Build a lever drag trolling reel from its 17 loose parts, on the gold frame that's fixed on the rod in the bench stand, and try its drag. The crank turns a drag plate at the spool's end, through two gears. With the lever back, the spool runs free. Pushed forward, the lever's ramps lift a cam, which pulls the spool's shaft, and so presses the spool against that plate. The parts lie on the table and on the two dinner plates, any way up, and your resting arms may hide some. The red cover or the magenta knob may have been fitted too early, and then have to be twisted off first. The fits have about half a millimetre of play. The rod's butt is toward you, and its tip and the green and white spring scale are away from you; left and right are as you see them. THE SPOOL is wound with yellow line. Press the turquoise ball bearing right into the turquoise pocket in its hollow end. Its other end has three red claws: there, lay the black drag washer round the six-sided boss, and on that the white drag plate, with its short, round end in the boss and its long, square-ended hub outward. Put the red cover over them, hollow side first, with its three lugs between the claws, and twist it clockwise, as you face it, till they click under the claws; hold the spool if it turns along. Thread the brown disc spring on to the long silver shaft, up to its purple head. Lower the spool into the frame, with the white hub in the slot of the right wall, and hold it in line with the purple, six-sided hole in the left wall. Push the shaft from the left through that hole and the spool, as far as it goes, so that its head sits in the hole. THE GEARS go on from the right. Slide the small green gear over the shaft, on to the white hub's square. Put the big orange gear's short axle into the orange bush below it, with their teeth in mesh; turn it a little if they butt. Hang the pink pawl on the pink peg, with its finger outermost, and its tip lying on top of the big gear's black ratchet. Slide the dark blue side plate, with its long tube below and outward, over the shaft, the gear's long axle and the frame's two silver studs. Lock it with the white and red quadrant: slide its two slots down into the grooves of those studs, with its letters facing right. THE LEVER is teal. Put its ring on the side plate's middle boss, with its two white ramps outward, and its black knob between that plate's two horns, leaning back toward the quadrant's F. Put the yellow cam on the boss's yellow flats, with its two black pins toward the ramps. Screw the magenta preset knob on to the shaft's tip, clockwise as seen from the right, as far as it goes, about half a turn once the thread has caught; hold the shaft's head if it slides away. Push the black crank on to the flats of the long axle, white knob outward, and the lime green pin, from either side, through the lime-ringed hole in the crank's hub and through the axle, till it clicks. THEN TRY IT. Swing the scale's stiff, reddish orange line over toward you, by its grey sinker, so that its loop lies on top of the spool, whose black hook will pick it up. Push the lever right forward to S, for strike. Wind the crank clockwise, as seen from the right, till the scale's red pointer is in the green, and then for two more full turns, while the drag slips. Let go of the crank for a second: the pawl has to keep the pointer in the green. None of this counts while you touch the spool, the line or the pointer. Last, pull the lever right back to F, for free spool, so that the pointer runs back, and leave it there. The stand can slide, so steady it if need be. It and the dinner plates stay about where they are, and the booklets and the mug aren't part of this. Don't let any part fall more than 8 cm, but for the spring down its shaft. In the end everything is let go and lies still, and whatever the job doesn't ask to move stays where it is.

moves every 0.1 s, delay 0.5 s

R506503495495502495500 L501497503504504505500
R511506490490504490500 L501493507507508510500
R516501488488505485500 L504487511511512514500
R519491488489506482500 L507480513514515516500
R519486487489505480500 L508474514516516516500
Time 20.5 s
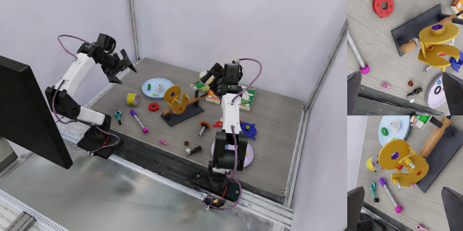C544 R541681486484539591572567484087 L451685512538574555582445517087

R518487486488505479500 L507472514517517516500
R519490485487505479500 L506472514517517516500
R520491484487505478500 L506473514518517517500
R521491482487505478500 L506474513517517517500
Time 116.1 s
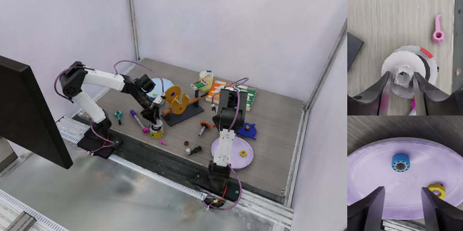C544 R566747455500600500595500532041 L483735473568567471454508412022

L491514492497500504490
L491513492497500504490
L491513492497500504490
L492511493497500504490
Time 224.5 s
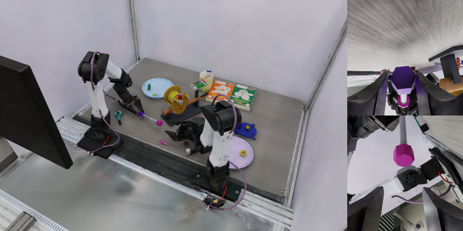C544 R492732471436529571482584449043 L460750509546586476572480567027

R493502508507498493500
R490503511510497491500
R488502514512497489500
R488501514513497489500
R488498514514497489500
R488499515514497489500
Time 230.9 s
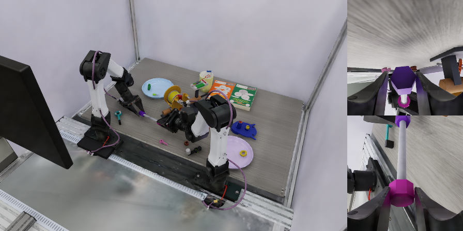C544 R481735481435527571554582518026 L461750509542586472574486566027

R501498502520493476490 L499500500498501502490
R501498502521493476490 L500500501498501502490
R500498502521493476490 L500501500498501502490
R500498501520492476490
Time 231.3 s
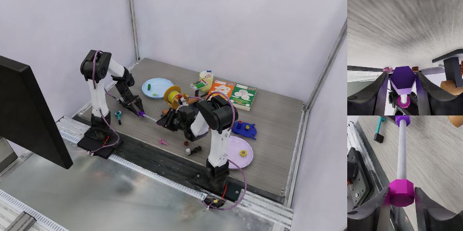C544 R481735481435527571566566535026 L460751509539587470575489565027

R500498502520492476490 L500500500499501502490
R500497502521492476490 L500500500498501502490
R500497502521493476490 L500500500498501502490
R500496502521493476490 L500500499498501502490
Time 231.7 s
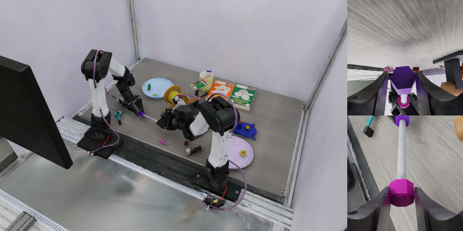C544 R481734481435527571574545550026 L460751509537587468575492565027

R500496501521493477490 L499500499498500502490
R500495502521493477490 L500499499498500502490
R500495502521493477490 L500499500498500502490
R500495501521492477490 L500500499498501502490
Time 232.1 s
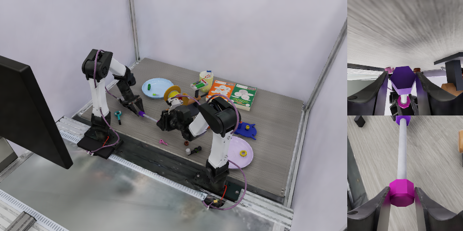C544 R480735480435528570576520562026 L460751509535587467576494564027

R500495501521492477490 L500500499498501502490
R500495501521492477490 L500500499498501502490
R499495500521492477490 L500500498497501503490
R499494500521492478490 L500500499498501503490
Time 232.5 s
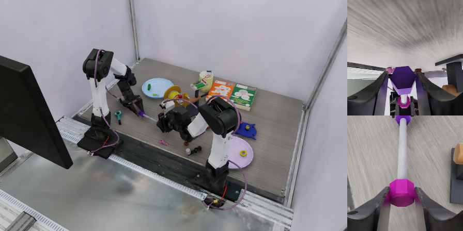C544 R480735480435528570572495569026 L460751509533588465577496564027

R499495500521492478490 L500500498498501503490
R499494500521492478490 L500500498498500502490
R499495499522492478490 L500500498497500502490
R499496499522492479490 L500501498497501502490
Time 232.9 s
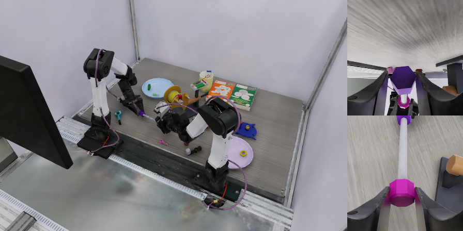C544 R479735480435529570563469571026 L460751509531588463577499563027

R499496498522491479490 L500501498497501503490
R499497499522491479490 L500500499498501503490
R498497499522491479490 L499500499498501502490
R498496499523491479490 L499500500498501502490
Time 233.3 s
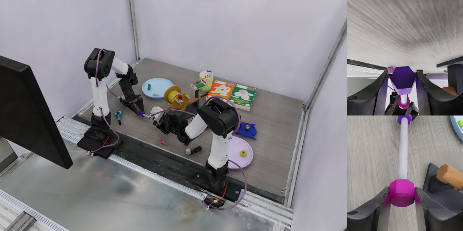C544 R479735479436530570549447569026 L460751509529588462578501563027

R498497499523491479490 L499500499498501502490
R498497499522491479490 L499500499498501502490
R498497499522492479490
R499496499522492479490 L500499499498501502490
